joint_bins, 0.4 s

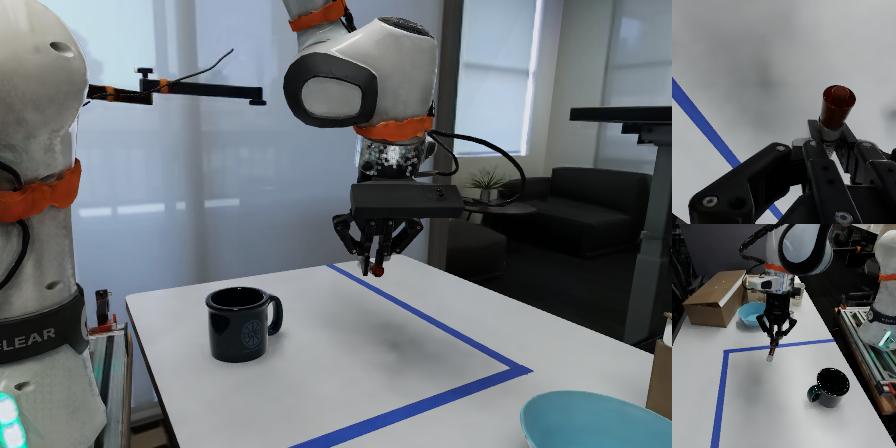R joints 23 0 -11 -151 44 155 -102, 434 124 161, 9 33 -94, -96 27 0, 17. Camera 117 -469 370, 39 90 -21, 92 -39 3

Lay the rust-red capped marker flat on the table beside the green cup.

109 160 129 157 176 109 70 0
